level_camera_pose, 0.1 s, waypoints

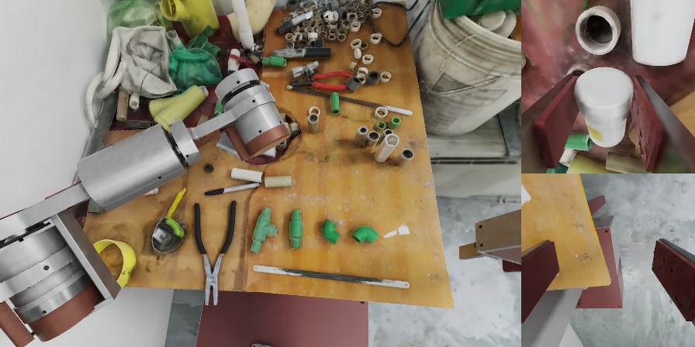R 309 507 16, -16 98 -7, 95 14 -28, 63. L -123 569 328, -16 94 30, -46 20 -87, 31. Camera 589, -14 93 35, 99 15 0
R577627254484598493595514472063 L469642332484594530454520413031

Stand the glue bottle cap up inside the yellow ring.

R577627254483598494595515472063 L469639331483594530454519413024
